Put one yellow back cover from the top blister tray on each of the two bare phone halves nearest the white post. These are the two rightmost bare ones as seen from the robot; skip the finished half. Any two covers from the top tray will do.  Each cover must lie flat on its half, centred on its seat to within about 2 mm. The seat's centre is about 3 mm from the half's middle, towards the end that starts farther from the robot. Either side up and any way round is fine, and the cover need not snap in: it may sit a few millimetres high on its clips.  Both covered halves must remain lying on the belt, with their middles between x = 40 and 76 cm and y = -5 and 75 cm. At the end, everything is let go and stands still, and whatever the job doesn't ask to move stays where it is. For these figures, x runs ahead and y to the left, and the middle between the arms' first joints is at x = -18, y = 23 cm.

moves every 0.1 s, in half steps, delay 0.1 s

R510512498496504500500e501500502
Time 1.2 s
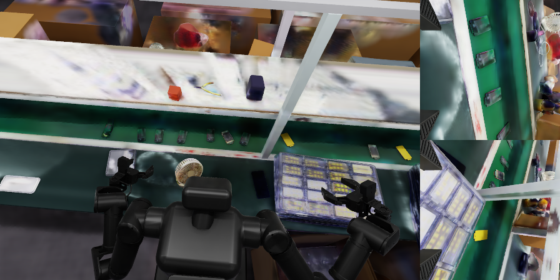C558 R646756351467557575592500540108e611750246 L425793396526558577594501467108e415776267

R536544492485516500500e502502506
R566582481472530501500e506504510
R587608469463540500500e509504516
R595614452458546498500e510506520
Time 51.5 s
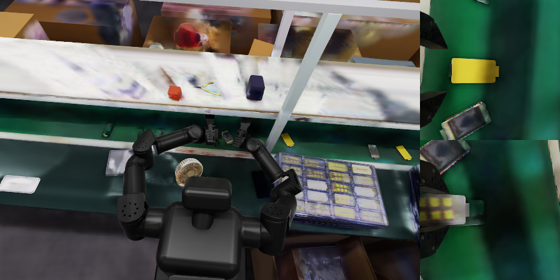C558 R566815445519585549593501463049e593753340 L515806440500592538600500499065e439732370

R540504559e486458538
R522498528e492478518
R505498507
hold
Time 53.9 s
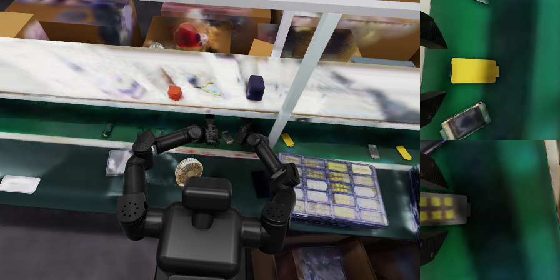C558 R571818451520585549593500463063e591749345 L515806440500592538600500499065e439732370

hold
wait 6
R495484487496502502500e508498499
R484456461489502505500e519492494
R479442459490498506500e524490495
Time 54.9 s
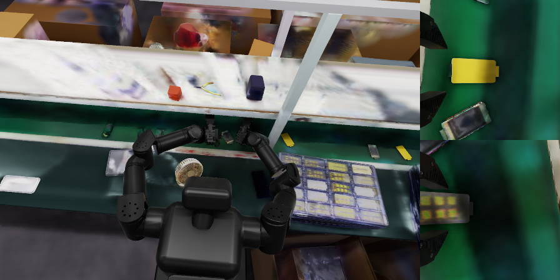C558 R569815447519587545593499463064e592748344 L515806440500592538600500499065e439732370

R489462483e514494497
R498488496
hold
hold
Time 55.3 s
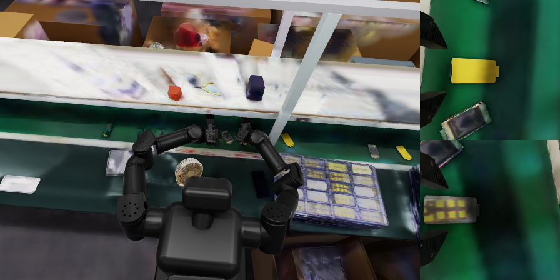C558 R568810445517588544593500464064e595747344 L515806440500592538600500499065e439732370

hold
hold
hold
hold
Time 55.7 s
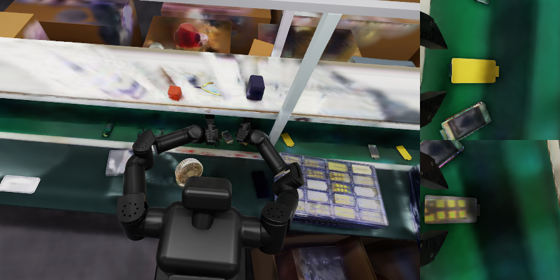C558 R568810445517588544593500464064e595747344 L515806440500592538600500499065e439732370

hold
hold
hold
hold
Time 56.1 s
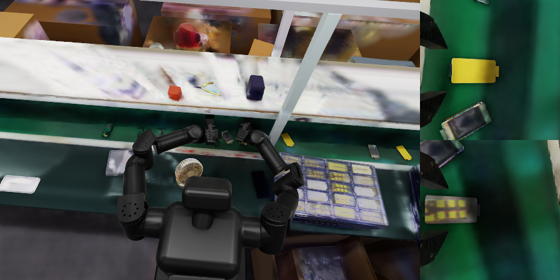C558 R568810445517588544593500464064e595748344 L515806440500592538600500499065e439732370

hold
hold
hold
hold
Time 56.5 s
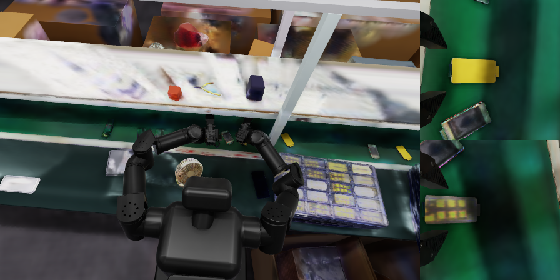C558 R568810445517588544593500464064e595748344 L515806440500592538600500499065e439732370

done
